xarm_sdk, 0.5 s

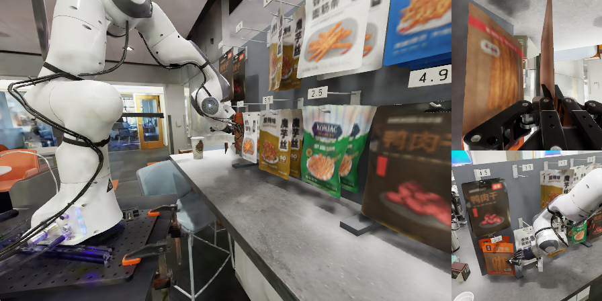R 452 496 191, 27 87 -41, -95 30 0, 8. Camera 316 -531 291, 13 97 -19, 99 -14 -3
arm.set_servo_cartesian([451.9, 496.3, 190.8, -179.8, 65.5, -107.2])
arm.set_gripper_position(74)

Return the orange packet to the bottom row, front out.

arm.set_servo_cartesian([460.5, 497.6, 185.5, -180.0, 65.9, -107.5])
arm.set_gripper_position(69)
